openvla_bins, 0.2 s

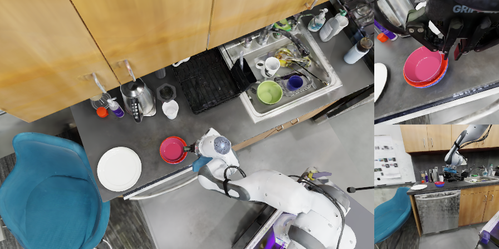R 17 119 1352, -34 13 93, 93 -8 35, 21. Camera 1425, 0 -25 -97

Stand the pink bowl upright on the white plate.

128 128 128 128 128 128 58
